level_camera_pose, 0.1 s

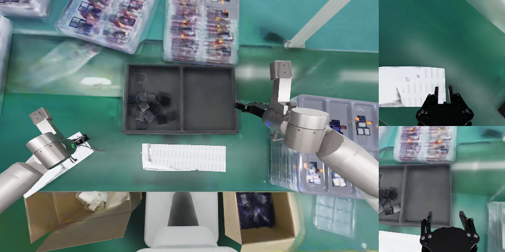R 227 572 172, -14 87 47, 99 14 3, 68. L -403 727 49, -19 96 19, 79 4 61, 25. Camera 751, 5 99 16, 100 -5 0
R557643293486587547599514503068 L399682262481596519579504561025

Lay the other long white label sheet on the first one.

R557643293486587547599514503069 L399684262481596518579504561024
